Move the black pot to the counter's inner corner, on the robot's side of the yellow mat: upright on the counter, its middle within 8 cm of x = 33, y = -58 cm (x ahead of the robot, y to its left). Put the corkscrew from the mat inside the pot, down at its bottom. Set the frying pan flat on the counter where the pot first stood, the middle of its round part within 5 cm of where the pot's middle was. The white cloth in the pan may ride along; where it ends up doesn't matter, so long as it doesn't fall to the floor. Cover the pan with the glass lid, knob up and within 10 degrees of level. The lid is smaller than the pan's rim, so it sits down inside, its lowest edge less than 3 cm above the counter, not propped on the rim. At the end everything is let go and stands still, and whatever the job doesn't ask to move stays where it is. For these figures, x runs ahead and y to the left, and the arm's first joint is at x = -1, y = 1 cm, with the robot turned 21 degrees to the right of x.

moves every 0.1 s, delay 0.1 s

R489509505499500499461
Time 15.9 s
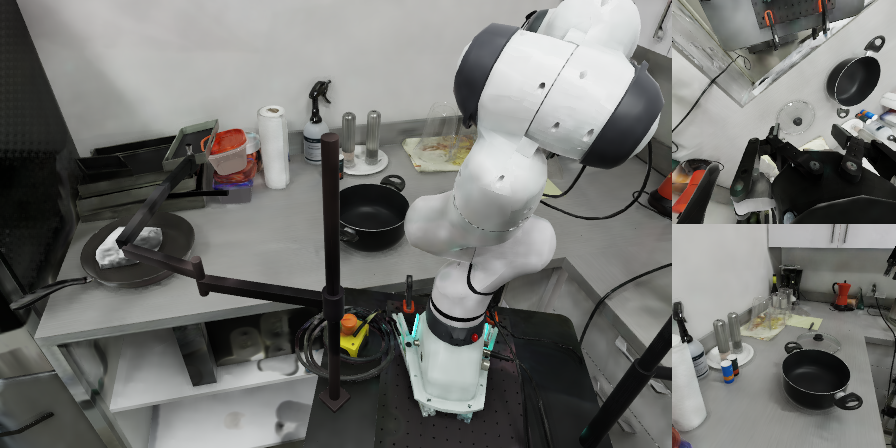C539 R616634486487597521411479540088e562551372

R477517509497500498461
R475519511497500498464
R470523514497501497474
R469525515497501497484
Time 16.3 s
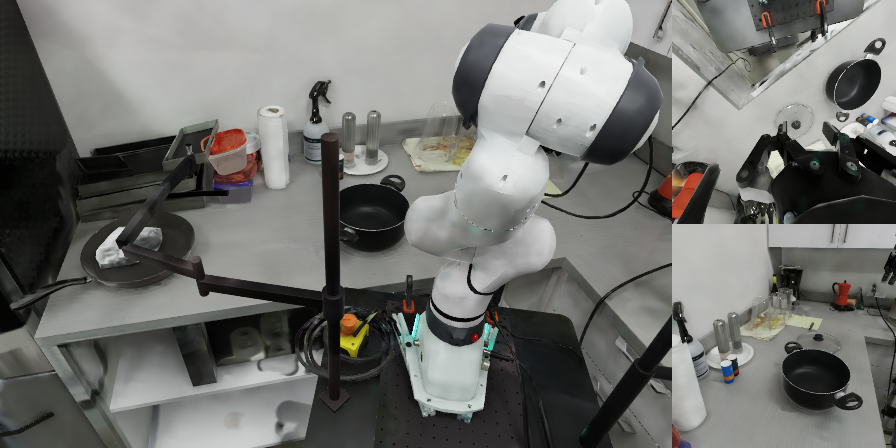C539 R611638487487597519410481540059e562550373

R467527516497501497494
R465529516497501497500
R464529517497501497500
R464529517497502497500
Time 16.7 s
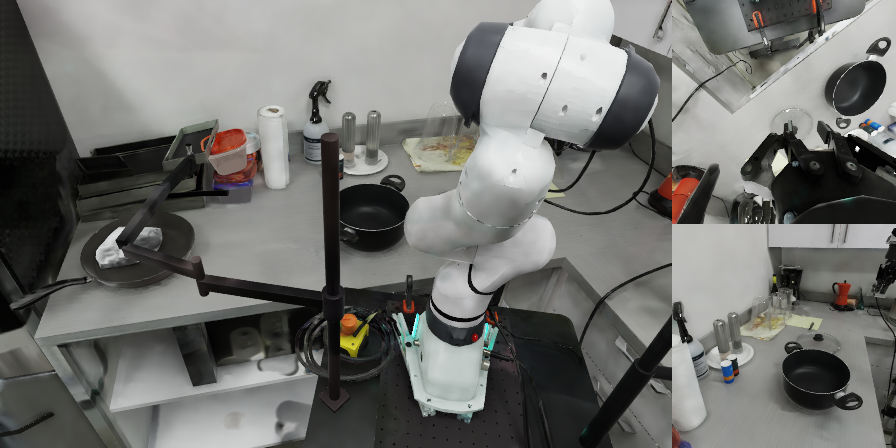C539 R601646491490598515410485540047e562549376

R464529517497502498500
R464529517496502498500
R464528517496502498500
R464529518496501498500
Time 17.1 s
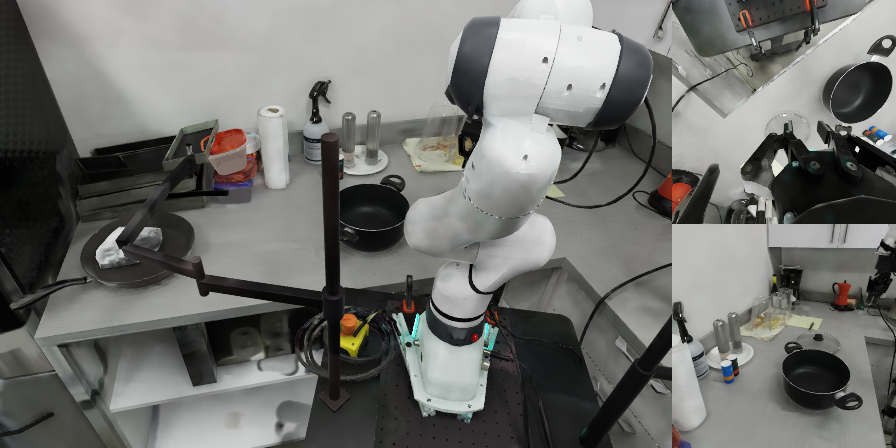C539 R590655495494599510409490541047e562547382

R463529519497501498500
R463529519497502498500
R463530519497502498500
R463530519497502498500
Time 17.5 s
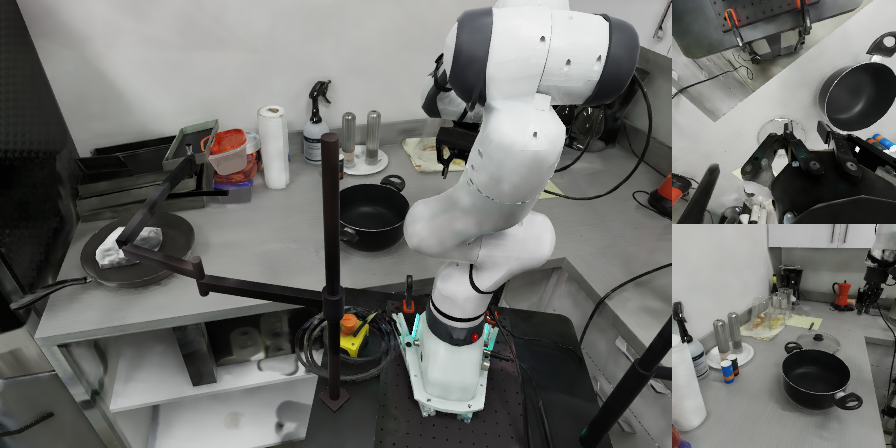C539 R579663500497600506409494541047e563546391

R464530519496501498500
R465530520496501499500
R466530521497501498500
R477521518
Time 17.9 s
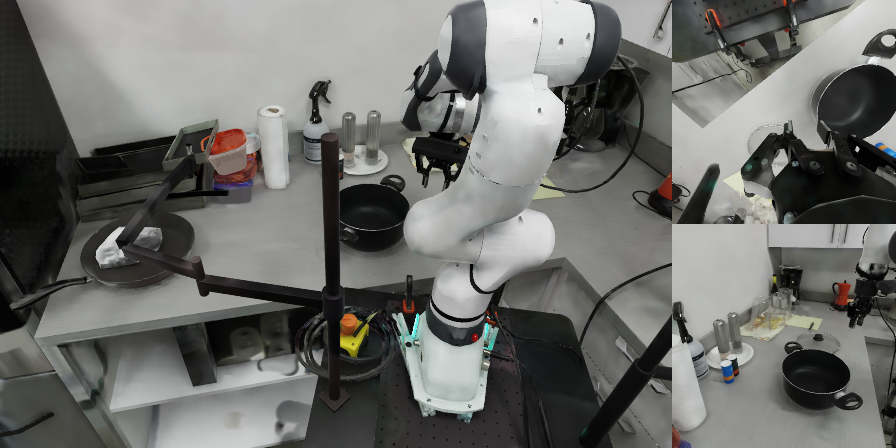C539 R568672503499600503409497541047e563545400

R480521517
R483519516498501499500
R484518516
R488513514
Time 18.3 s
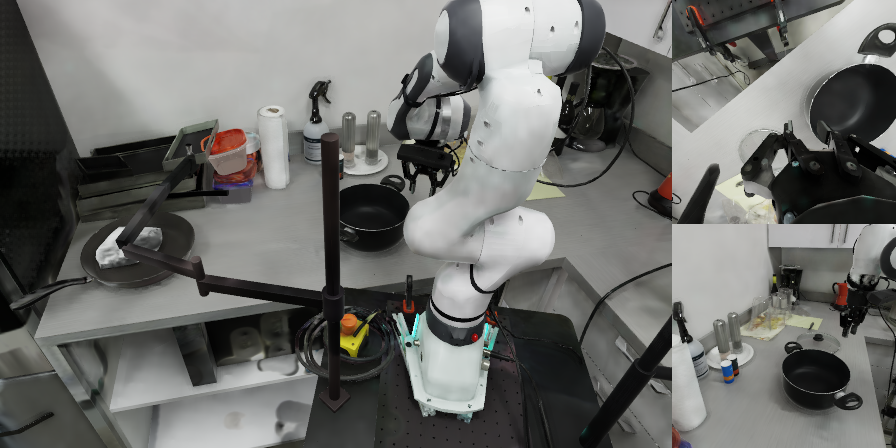C539 R561679506499600501409499542047e563545409

R489512513
R491511512
R492510511
R493510510
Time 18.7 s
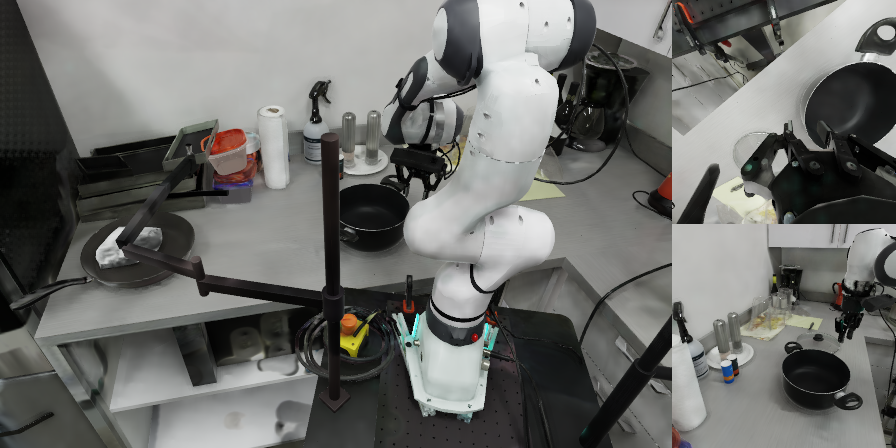C539 R557683508499600500409499542047e563546415

R493509509
R494508509
R494507509500500498500
R494507509
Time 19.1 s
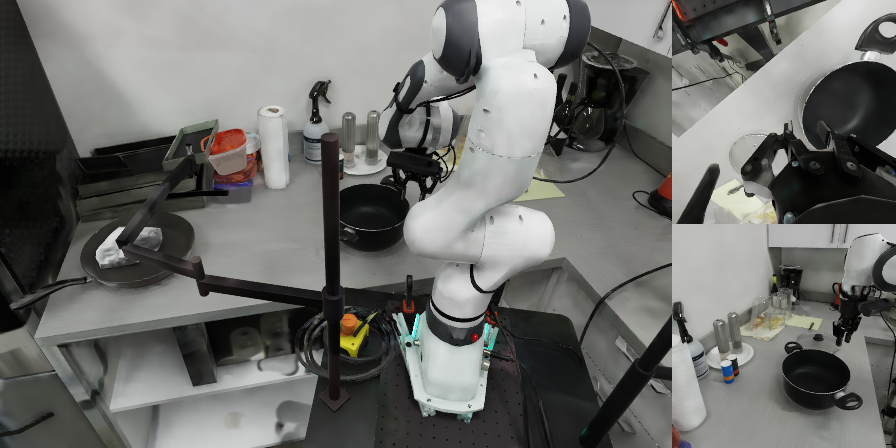C539 R556686509499600499409499542047e563547418

R495504509
R496502508
R498500507
R499499507
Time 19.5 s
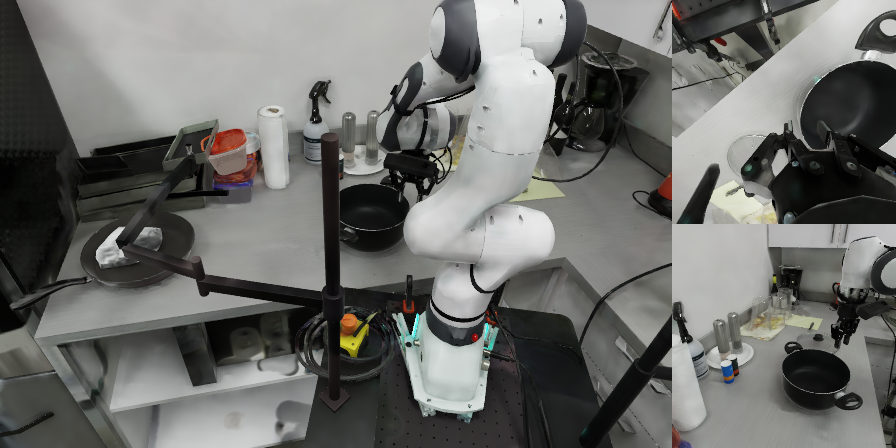C539 R554687509499600499409500542047e563547420

R500499506
R499500505
R500500503
hold
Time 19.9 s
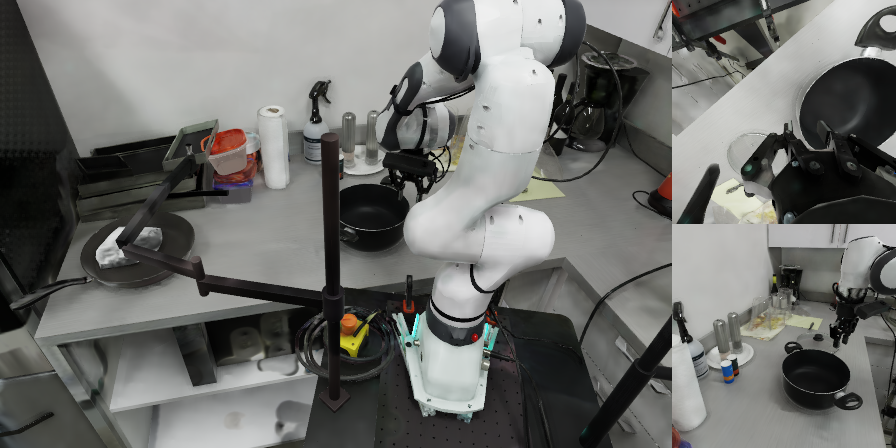C539 R554687511500600500409500542047e563547421

hold
hold
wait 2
R501509500
R502518500
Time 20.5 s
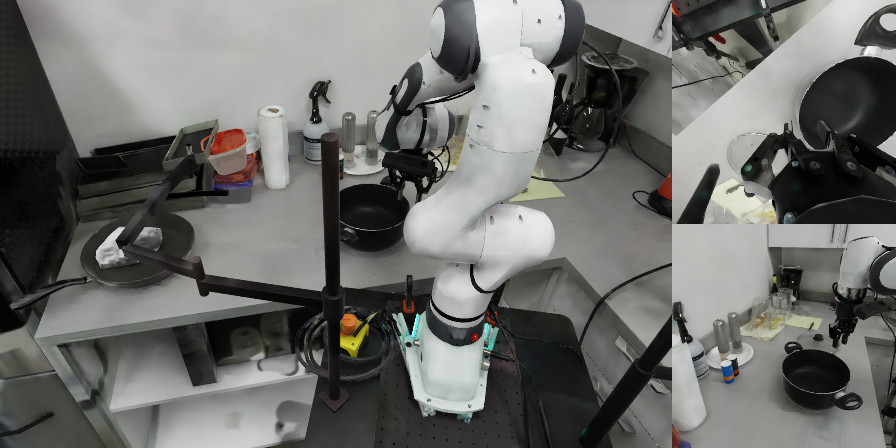C539 R554687511500600500409501542047e563548422

R503531499
R504541498
R505545498500501500487
R505545497499501500487
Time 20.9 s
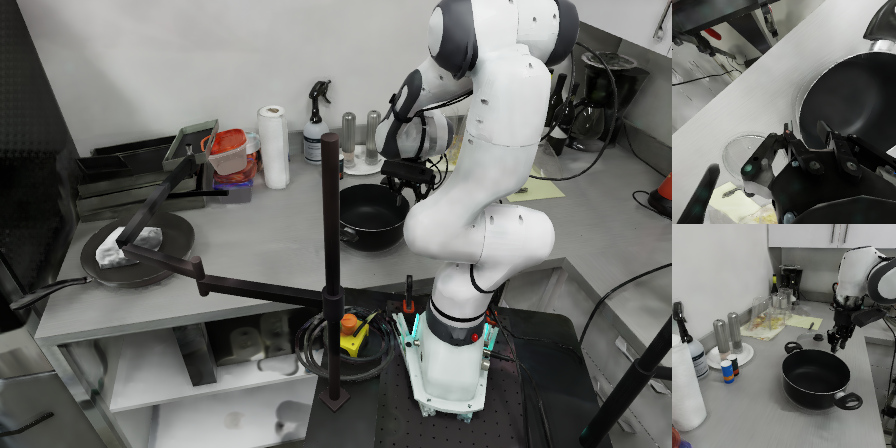C539 R554694512501600500409501542046e564549428

R505538497499501500490
R504532498
R503521500
R503513502
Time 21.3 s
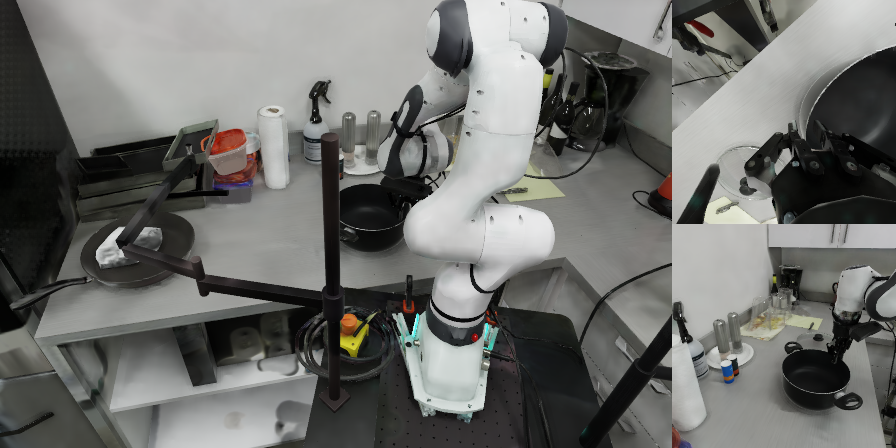C539 R554706510500600499409501542034e565553438

R502506502
R503502502
R503501501
R503500501
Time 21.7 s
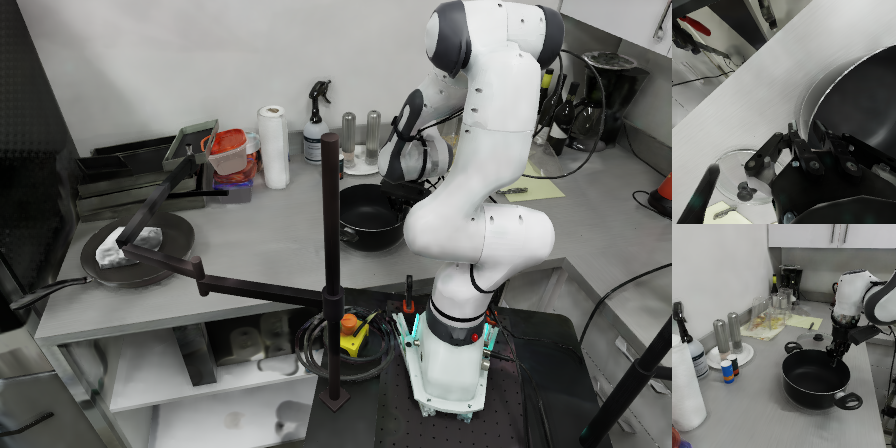C539 R554708511500600499409501542034e566555440

R502500500
R502500500
R502500500501500500465
R501500500501500500465
R501500499500500500469
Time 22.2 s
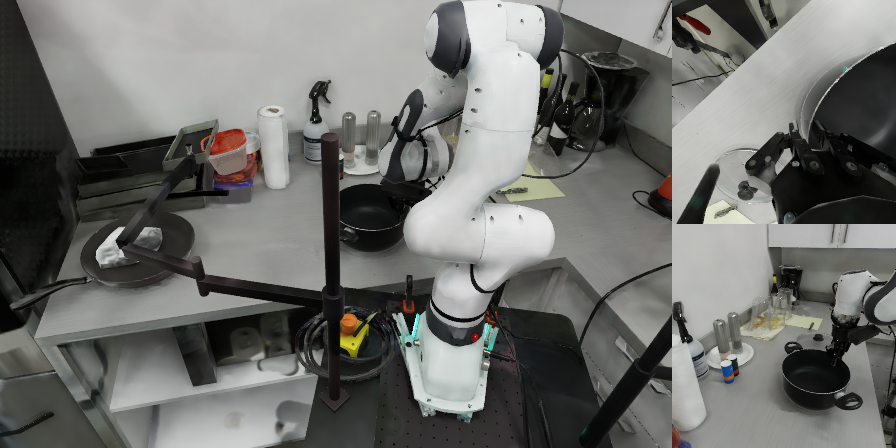C539 R555708511500600500410501543026e566555440

R500501498500500500479
R500501498500500500489
R500500498
R500500498
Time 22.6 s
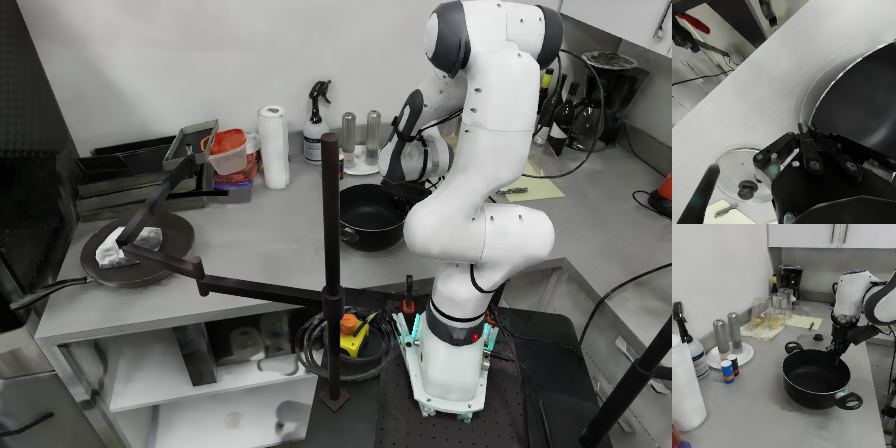C539 R555708511501600500410500543004e566554440

R500500498
R500500498
R500500498
R500500498
R500500498
R500491498
R500482498
R500469498
R500456498
R500457499
R500463499
R500472500
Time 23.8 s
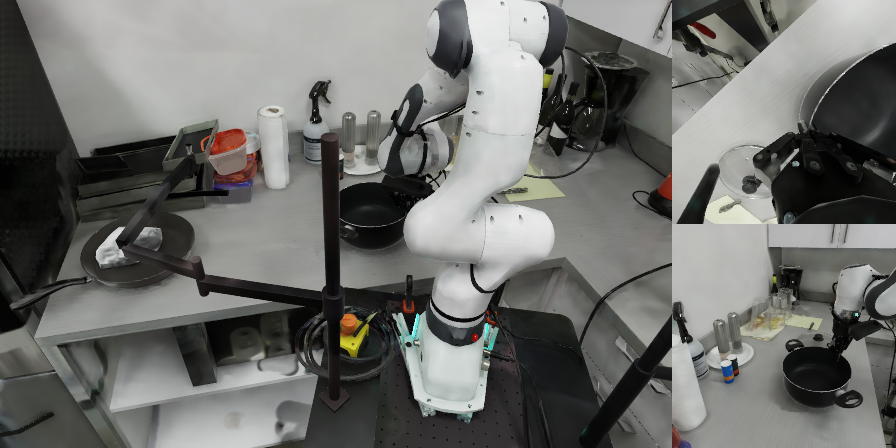C539 R555703511501600499410502543004e565553436

R499478502
R498481503
R498482505
R500486504
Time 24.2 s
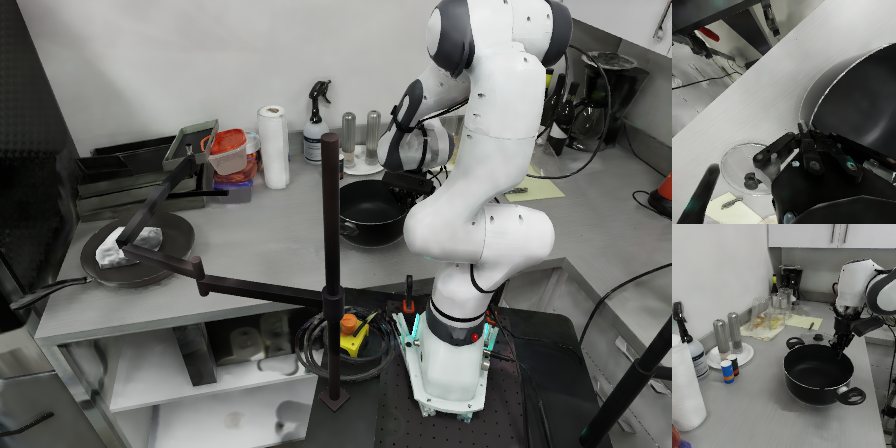C539 R555700510501600499410501543004e565551433

R501491503
R501497501
hold
R500504500
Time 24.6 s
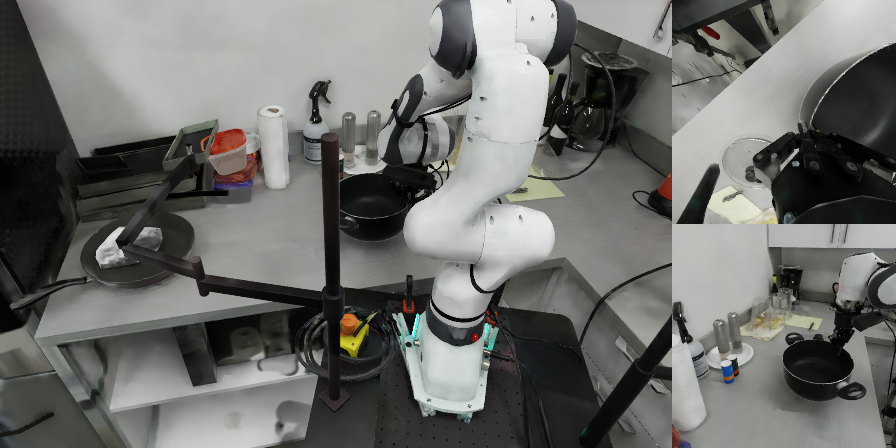C539 R555696511501600500410500543004e564550429

R499504500
R499503502
R499502502
R499502503
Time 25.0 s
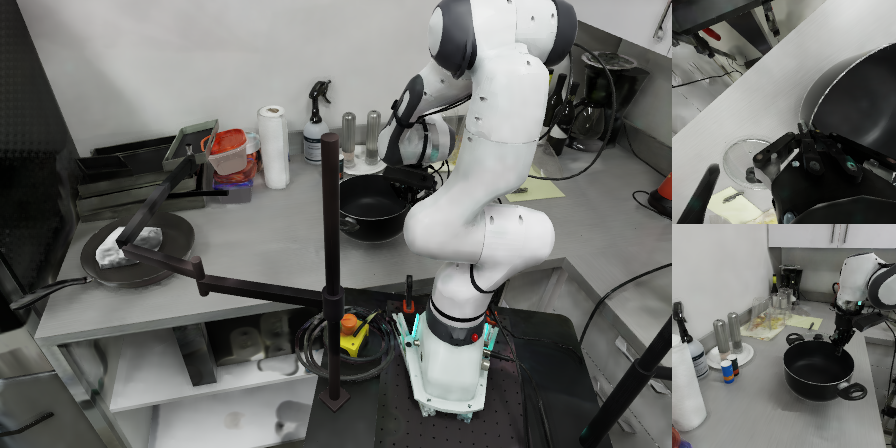C539 R555697510501600500410501543004e564550429

R499502503
R499502503
R499502503
R499502503
R499501503
R499501504
R500500503
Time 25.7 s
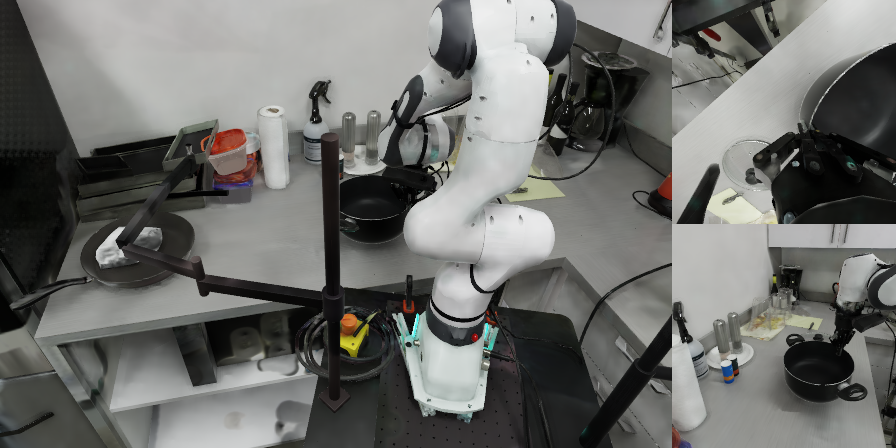C539 R555697510501600499410501543004e565550430

R500500502
R509497500500501500496
R519493497500503500496
R532489495500505500496
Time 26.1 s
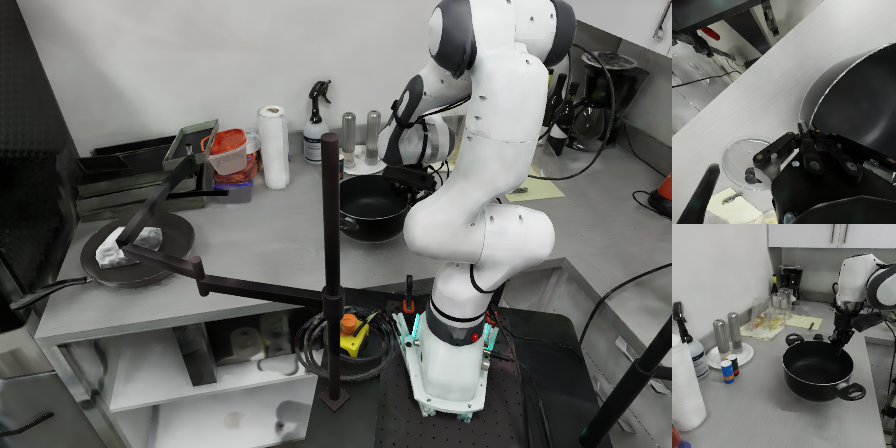C539 R555697511500600500410500543004e565550430

R542484492500506500496
R549479489500506499496
R550476485500507499496
R548475481499506499496
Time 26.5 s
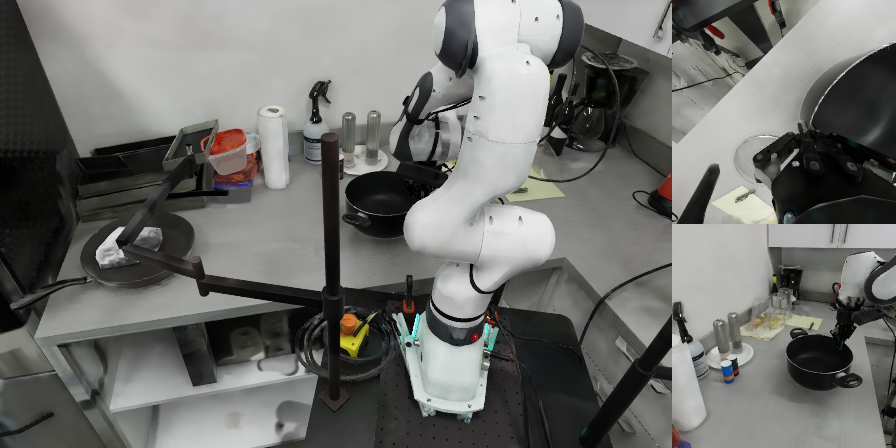C539 R566695512500600500413500549004e567549428

R546476479499507500496
R545477477499507500496
R544478477499507500496
R545480477499507500496
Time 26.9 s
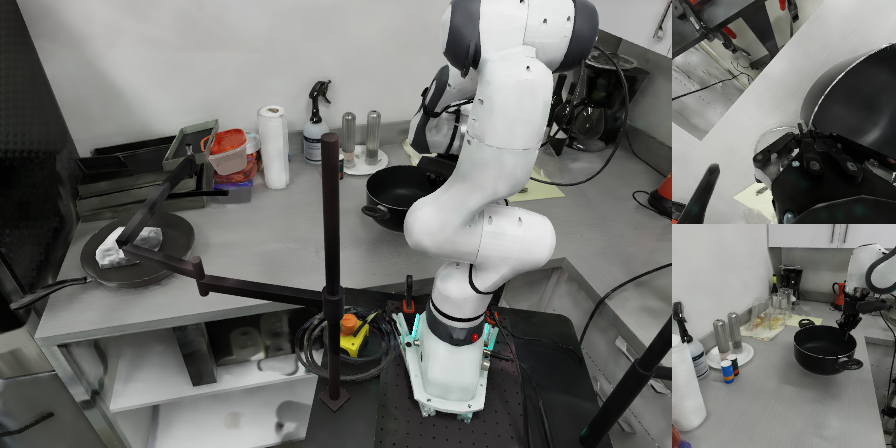C539 R581690510500600501417500555004e569548423

R545482478499507500496
R544484479499507500496
R544487479499507500496
R545488481498507501496
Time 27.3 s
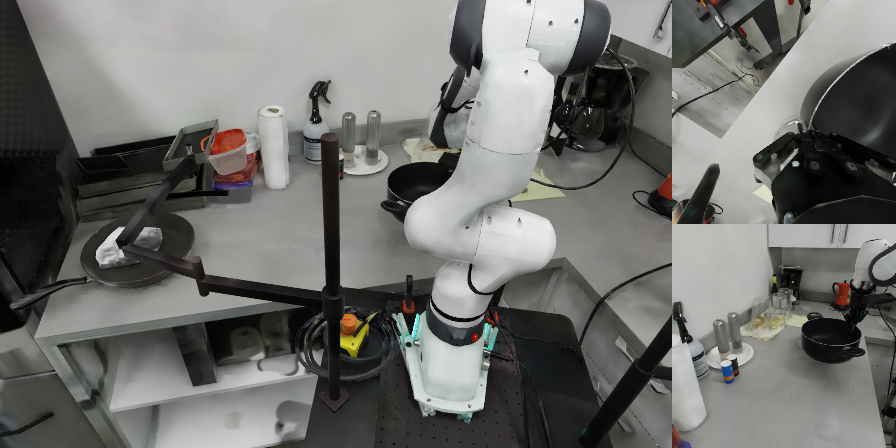C539 R595687507501600501421500562004e570547420

R545490482498507501496
R546491484498507501496
R547492486499507501496
R546494487499507501496
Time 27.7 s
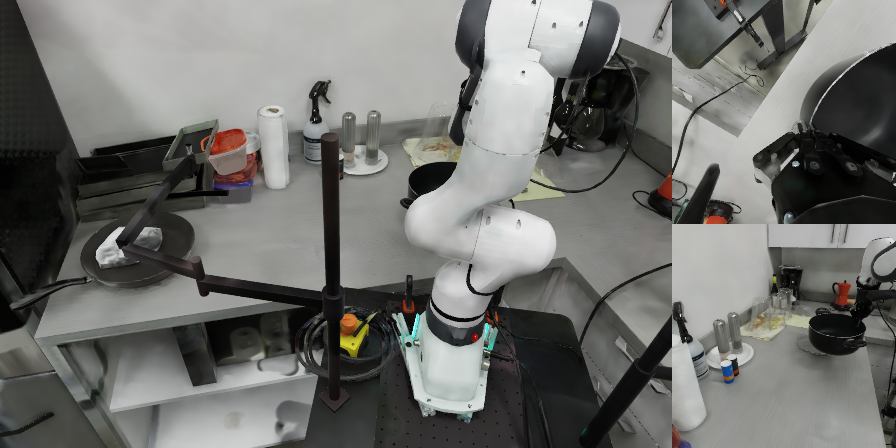C539 R609685503501600501426500568004e573547418

R546496488498508501496
R547498489498508501496
R546499490498508501496
R547500490498507502496
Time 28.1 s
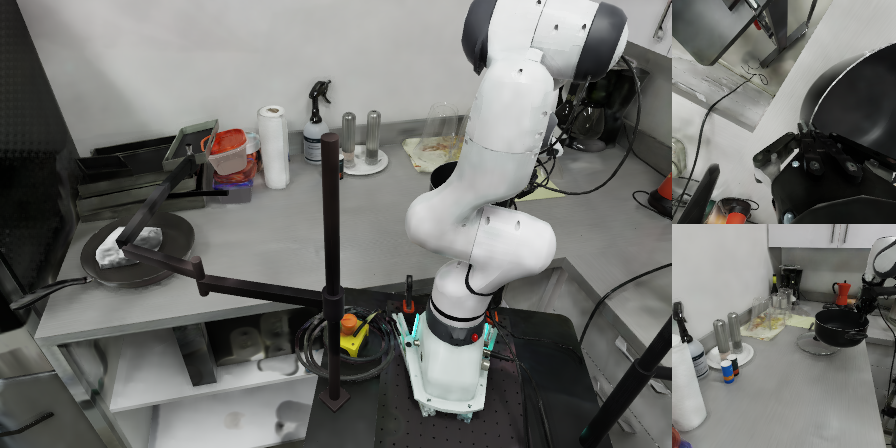C539 R623684500502600502432500573004e575548419

R548500490497507502496
R547500490497507502496
R548500490498508502496
R548500491498508502496
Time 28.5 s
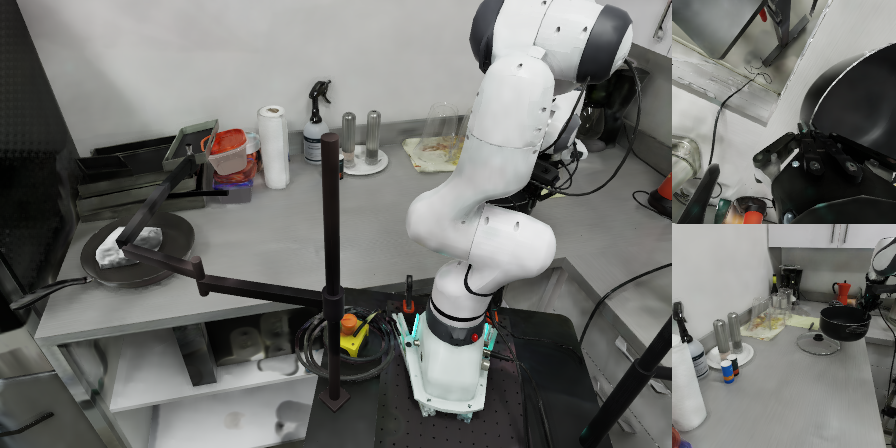C539 R637684498502600501438500579004e579549422

R547500490498508502496
R547501490498508502496
R548501491498508502496
R547502491498507502496
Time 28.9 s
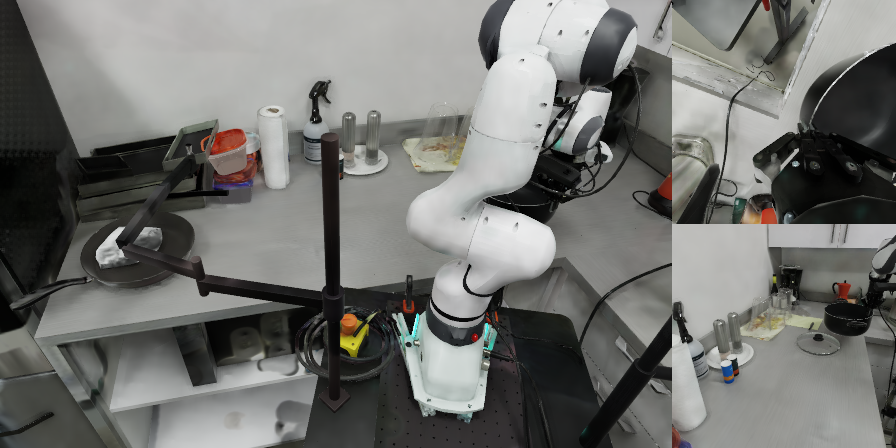C539 R651684496502600502445500584004e584551425

R548504491498507502496
R548506491498508502496
R547507492498508502496
R547509492497508502496
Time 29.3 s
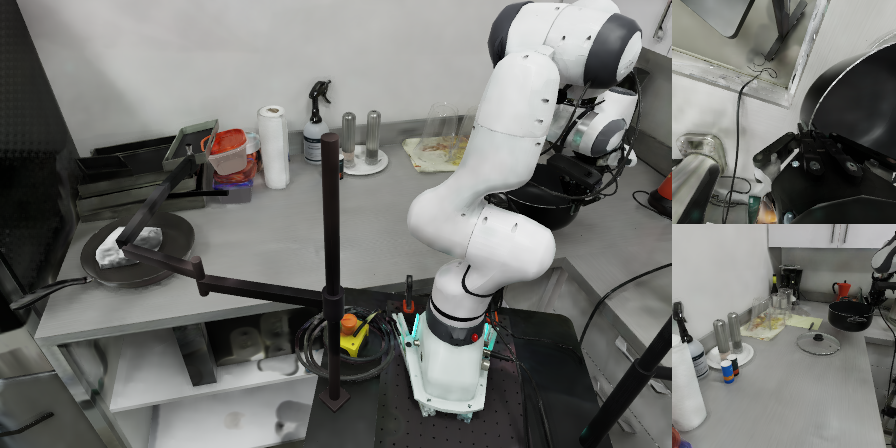C539 R665685494502600502452500588004e589554430

R548510493498508503496
R547511493498507503496
R548513493498508503496
R549514493498508502496
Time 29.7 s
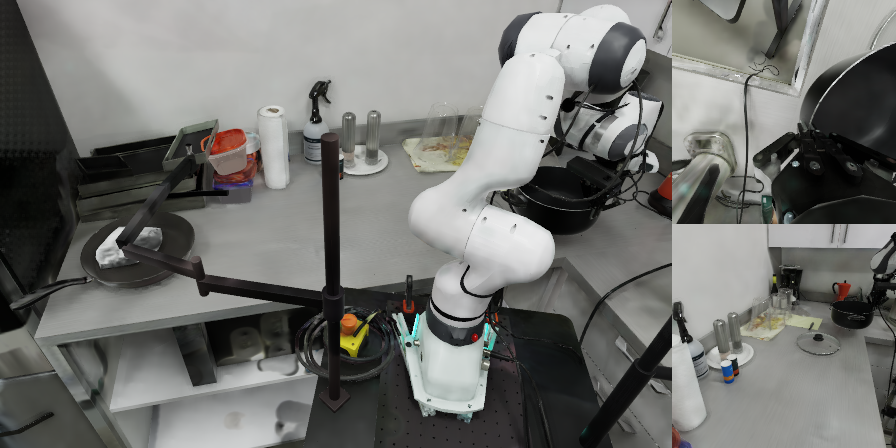C539 R679688492502600501460500591004e596559435

R548514493498508502496
R546518493498507502496
R545521494498507503496
R542522494498506503496
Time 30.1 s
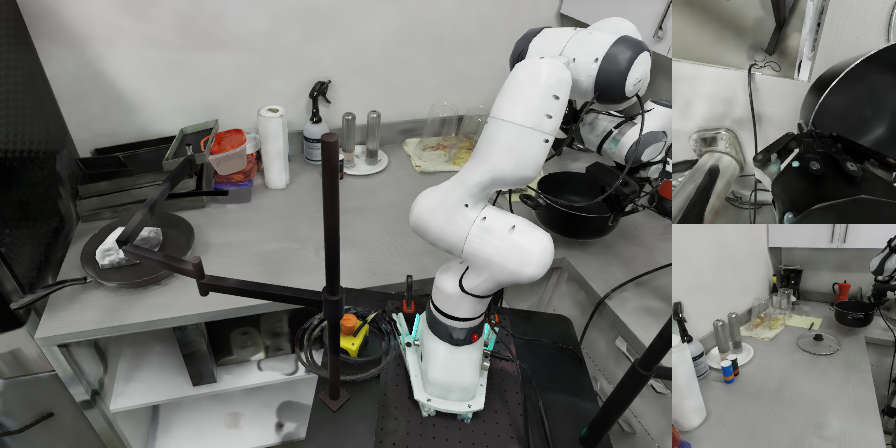C539 R693692491502600501467500594004e603566439

R530516495498505503496
R520519497499503502496
R511520498499502502496
R506520498
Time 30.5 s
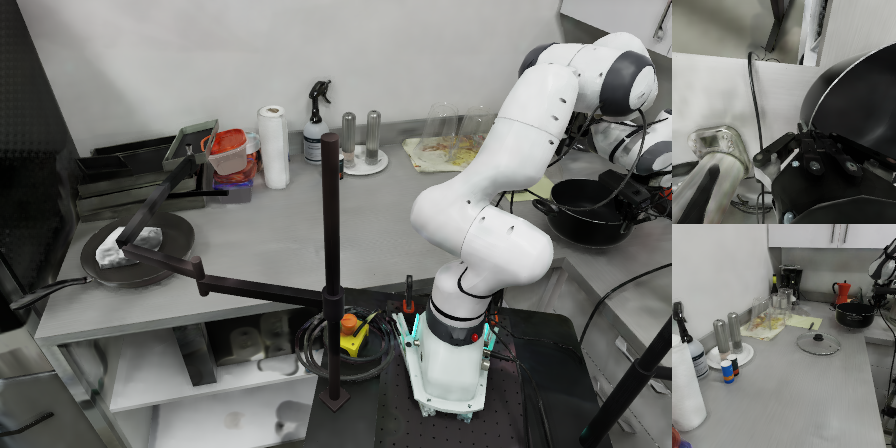C539 R702698490502600500472500596004e609573443

R505517498
R504515498
R504512498
R504510498
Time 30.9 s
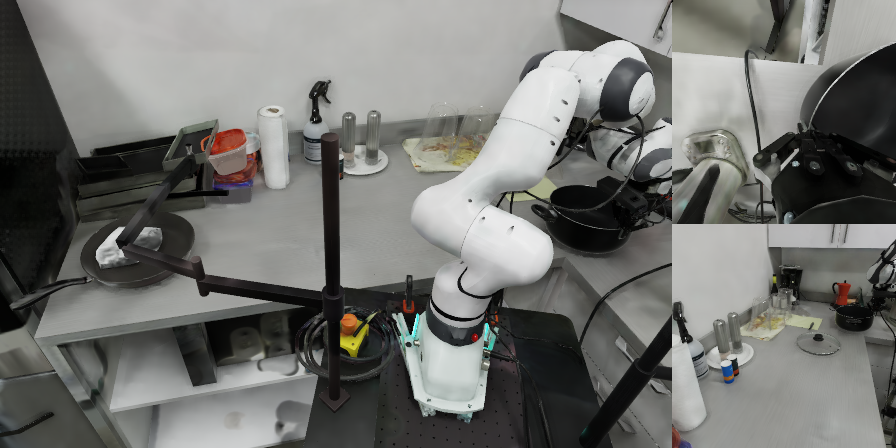C539 R702704490501600499473501596004e612576445

R503510498
R503509498
R503508498
R502508498
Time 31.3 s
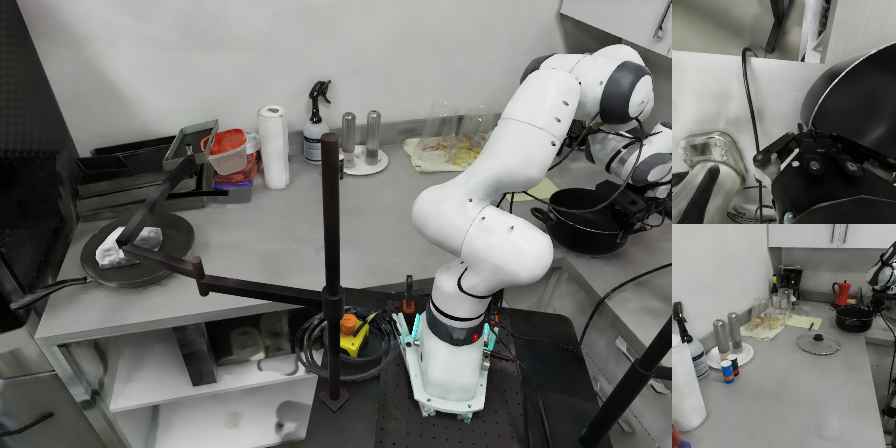C539 R702706490501600499473501596004e612578446

R502508497
R502508497
R501507496499500501540
R501507496499500501540
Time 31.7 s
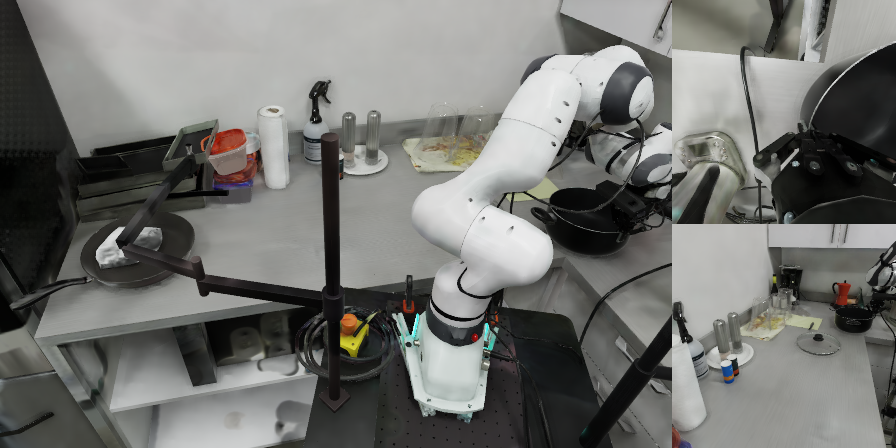C539 R703707490501600500473500596005e613578446

R501507496499500501537
R498510493499500502528
R497511492498500502518
R497510493498500502509
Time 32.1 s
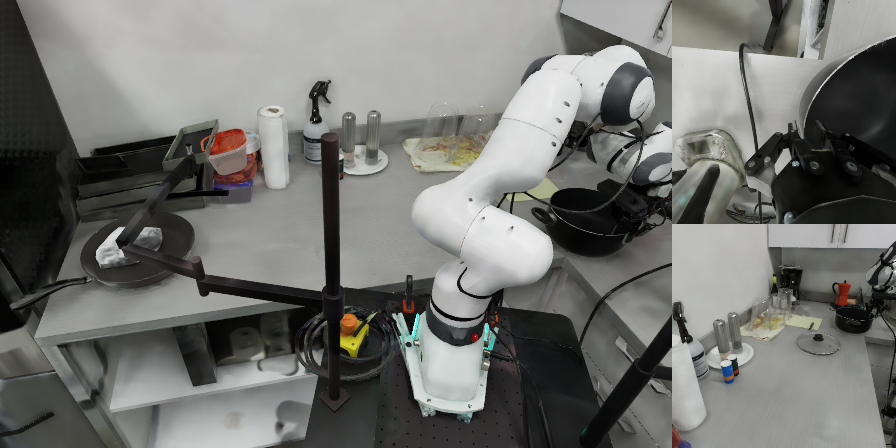C539 R704706490501600501473500596039e613578446

R497507495
R497503498
hold
R499498500
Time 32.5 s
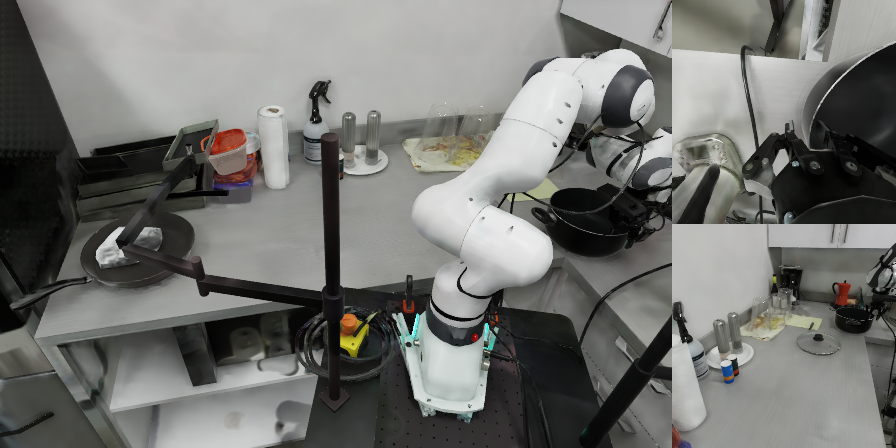C539 R703709489500600499473501596044e614579446

R500498500
R500498500
R500498500
hold
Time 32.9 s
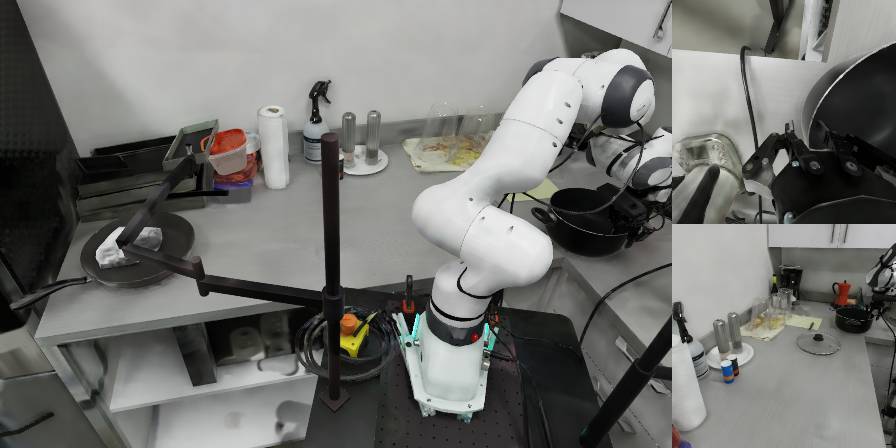C539 R703709489500600499473500596044e614579446

hold
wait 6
R500482499
R500465499
R494450508501500498500
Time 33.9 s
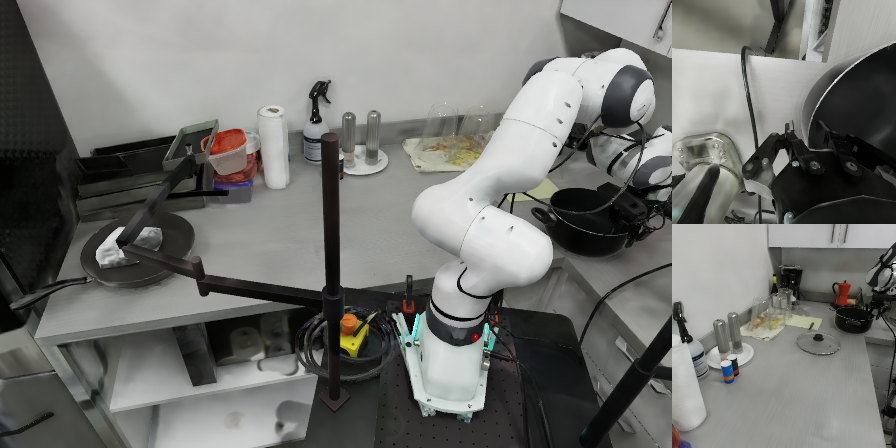C539 R703707489500600499472501596044e613579446

R488441517501501497500
R478455528501502496500
R470473534501503495500
R466491535501503495500
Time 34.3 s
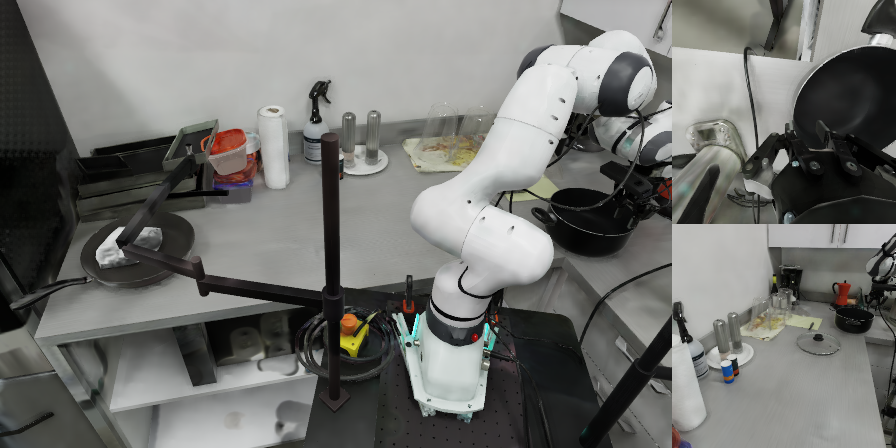C539 R702693496503600500471500596044e609573444

R467501534501503494500
R471504535502503493500
R474502533502503492500
R475500534502504492500
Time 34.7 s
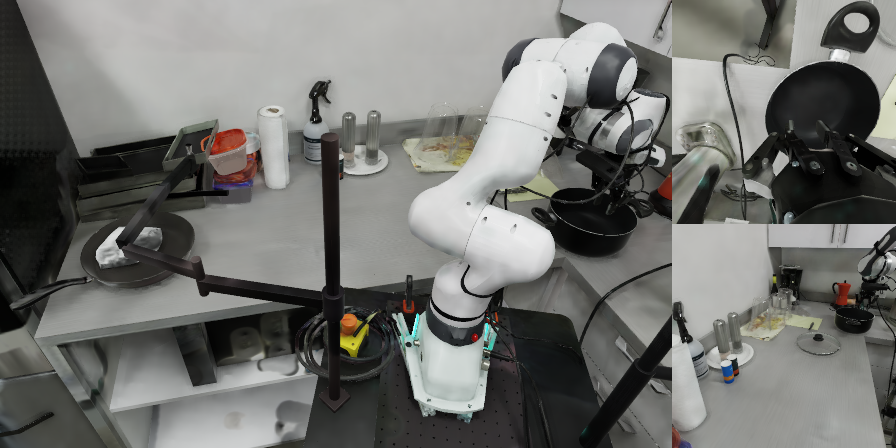C539 R693692508507600501472501596044e603571447

R475499535502504492500
R476499535503503492500
R476500536503503492500
R477501536503503492500
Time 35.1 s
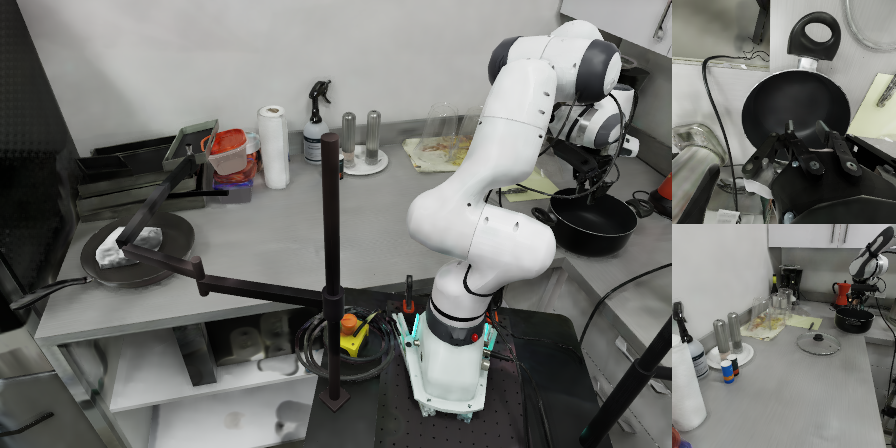C539 R685691520513599502473502596044e598571451

R478502536503503492500
R478503537503503492500
R479504538503503492500
R480505539503503492500
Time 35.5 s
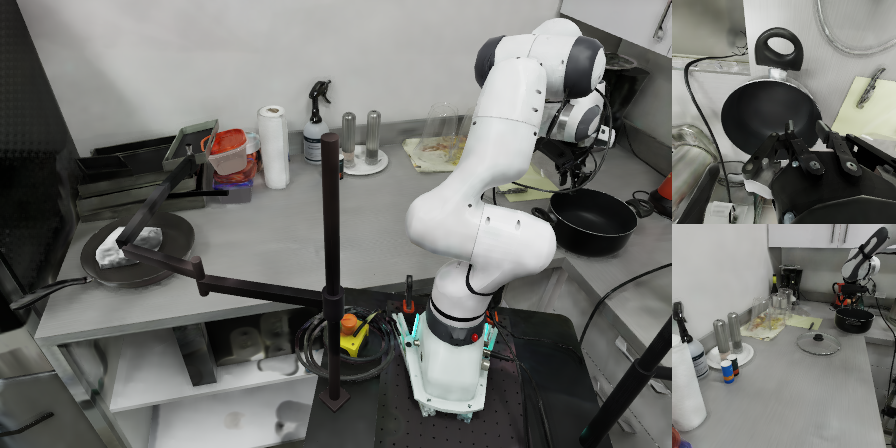C539 R677690532519598504474501596044e592571455

R481506541503503492500
R483507543502503492500
R484507544502503492500
R485511545502503493500
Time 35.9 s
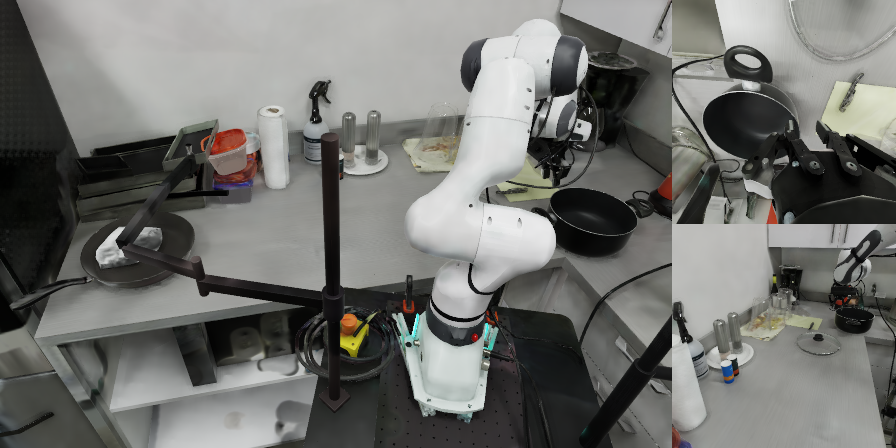C539 R668691543524597505475502597044e587573459

R485514545502502495500
R486516544502502496500
R486518543501502497500
R485519543501502497500
